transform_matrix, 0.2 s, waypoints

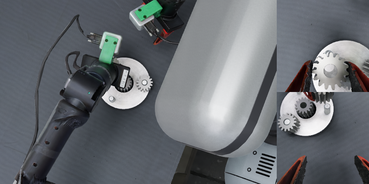R 276 -169 88, 24 47 -85, 82 -57 -8, 59. L 332 -60 73, 4 -46 -89, -100 -8 0, 42. Camera 189 119 960, 6 -16 -99, -93 -36 0
right matrix: 0.520 0.819 0.244 0.276 0.677 -0.569 0.468 -0.169 0.522 -0.078 -0.850 0.088; gripper: 0.059
left matrix: 0.073 -0.997 0.036 0.332 -0.883 -0.082 -0.461 -0.060 0.463 0.002 -0.886 0.073; gripper: 0.042

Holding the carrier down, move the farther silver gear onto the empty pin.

right matrix: 0.525 0.815 0.244 0.275 0.679 -0.574 0.457 -0.183 0.512 -0.074 -0.855 0.098; gripper: 0.060
left matrix: 0.060 -0.998 0.037 0.332 -0.880 -0.071 -0.469 -0.064 0.470 -0.004 -0.882 0.073; gripper: 0.030
